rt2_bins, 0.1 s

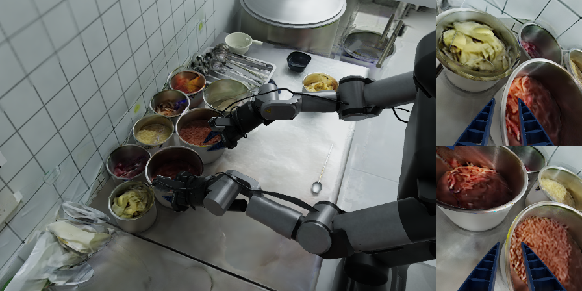R 647 -32 112, 64 37 -68, 67 -69 26, 31. L 691 200 115, 79 -8 -60, 23 -88 42, 32. Camera 283 727 1109, 25 -59 -76, -92 -39 0

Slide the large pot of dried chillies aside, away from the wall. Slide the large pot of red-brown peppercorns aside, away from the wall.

0 129 128 129 128 127 128 210 128 128 128 128 128 128 210
